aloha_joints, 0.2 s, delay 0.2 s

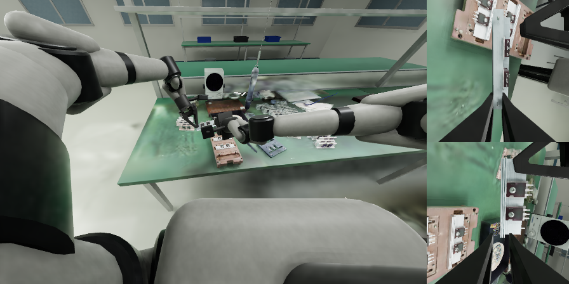R joints -70 43 -84 -127 -6 43 -8, 487 45 140, 68 46 -57, 52 24 82, 18. L joints -85 33 -79 -65 42 47 -88, 494 137 139, -38 -46 -80, -75 -35 56, 9. Torso joints 480. Base. Camera 62 59 475, 70 0 -72, 0 -100 0
[-1.479, 0.571, -1.371, -1.136, 0.728, 0.821, -1.531, 0.10, -1.218, 0.747, -1.473, -2.211, -0.105, 0.756, -0.148, 0.20, 0.480, 0.000, 0.000, 0.000]

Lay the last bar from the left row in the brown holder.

[-1.479, 0.571, -1.371, -1.136, 0.728, 0.821, -1.531, 0.00, -1.207, 0.724, -1.473, -2.183, -0.111, 0.753, -0.148, 0.22, 0.480, 0.000, 0.000, 0.001]
